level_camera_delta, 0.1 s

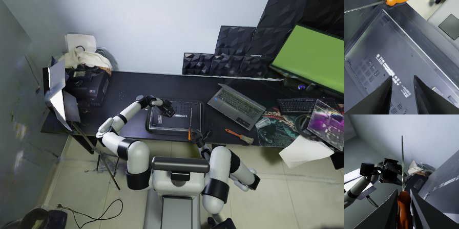R 137 1085 555, -55 -46 70, 18 75 63, 19. L 3 1045 635, 52 85 -12, -68 32 -66, 31. Camera 1191, 1 85 52, 100 -1 0

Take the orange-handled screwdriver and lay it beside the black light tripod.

R500500500500500500481 L513500492493485489499
